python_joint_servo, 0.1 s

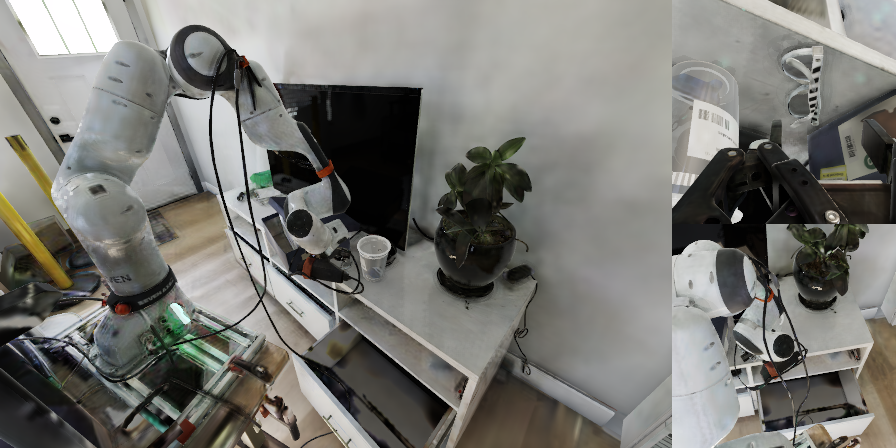R joints -11 37 -18 -131 125 145 -153, 459 -232 606, 57 9 -82, -15 99 0, 62. Camera -178 -633 1227, 72 44 -53, 48 -88 -8
arm.servo_j([-0.200, 0.642, -0.321, -2.293, 2.186, 2.534, -2.676])
arm.gripper.move(0.062)

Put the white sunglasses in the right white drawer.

arm.servo_j([-0.197, 0.681, -0.315, -2.260, 2.199, 2.530, -2.676])
